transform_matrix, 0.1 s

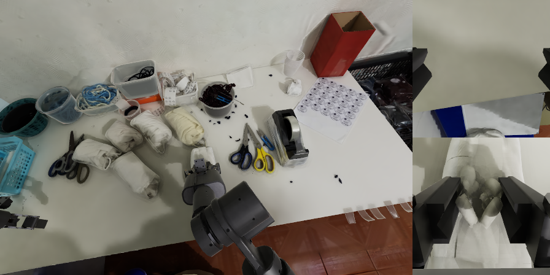R 615 -66 76, 58 17 -80, 27 -96 0, 30. L 405 426 96, -2 1 -100, 3 -100 -1, 78. Camera 415 -149 651, 47 12 -87, 9 -99 -9
right matrix: 0.770 0.274 0.576 0.615 0.218 -0.962 0.165 -0.066 0.599 -0.002 -0.801 0.076; gripper: 0.030
left matrix: 0.999 0.034 -0.023 0.405 0.034 -0.999 0.007 0.426 -0.023 -0.008 -1.000 0.096; gripper: 0.078

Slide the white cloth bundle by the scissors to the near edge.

right matrix: 0.770 0.274 0.576 0.615 0.219 -0.962 0.165 -0.066 0.599 -0.001 -0.801 0.076; gripper: 0.000
left matrix: 0.999 0.033 -0.023 0.405 0.034 -0.999 0.007 0.427 -0.023 -0.008 -1.000 0.096
